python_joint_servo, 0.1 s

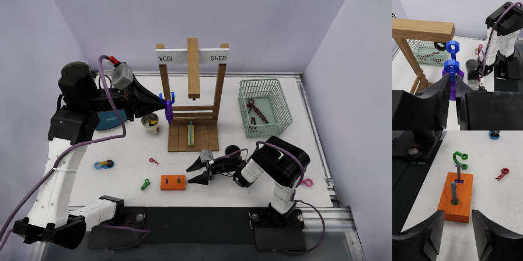R joints 43 106 21 74 -55 -8, 154 29 70, -16 98 -11, 99 16 -1, 38. L joints -13 65 87 -28 67 6, 213 102 461, 18 -98 -4, -98 -18 0, 6. Camera -165 14 956, 51 -1 -86, 0 -100 1
right.servo_j([0.751, 1.856, 0.371, 1.291, -0.966, -0.147])
right.gripper.move(0.038)
left.servo_j([-0.220, 1.132, 1.513, -0.488, 1.169, 0.098])
left.gripper.move(0.006)

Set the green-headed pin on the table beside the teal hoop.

right.servo_j([0.755, 1.859, 0.357, 1.301, -0.955, -0.154])
left.servo_j([-0.216, 1.131, 1.513, -0.488, 1.173, 0.099])
left.gripper.move(0.000)
